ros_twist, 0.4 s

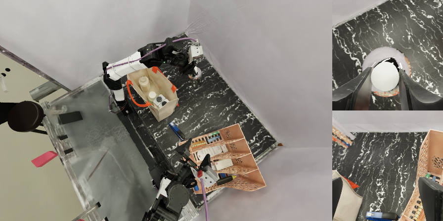R 201 -222 458, 96 28 -10, 25 -94 -24, 91. L 427 98 386, 78 -46 -42, -50 -86 2, 28. Camera 91 -147 1044, 14 21 -97, 83 -55 0

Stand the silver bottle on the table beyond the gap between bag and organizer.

right_twist: {linear: {x: 0.000, y: 0.000, z: 0.000}, angular: {x: 0.00, y: 0.00, z: 0.00}}
right_gripper: {position: 0.091}
left_twist: {linear: {x: 0.022, y: -0.018, z: -0.144}, angular: {x: 0.10, y: 0.16, z: -0.12}}
left_gripper: {position: 0.000}
